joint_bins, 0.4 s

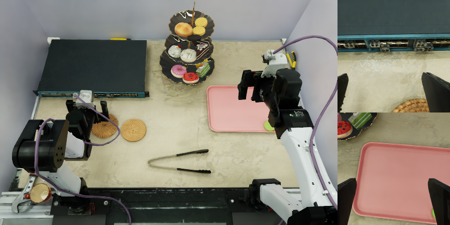R joints 2 58 53 -20 -3 -1, 336 -285 239, 89 8 -45, 8 -100 -2, 87. L joints -1 97 14 70 0 2, 369 299 53, 97 -2 -23, -2 -100 -3, 88. Camera -147 16 954, 47 -2 -88, -2 -100 1

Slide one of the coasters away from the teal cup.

129 127 128 127 131 128 254 128 128 128 128 128 128 255
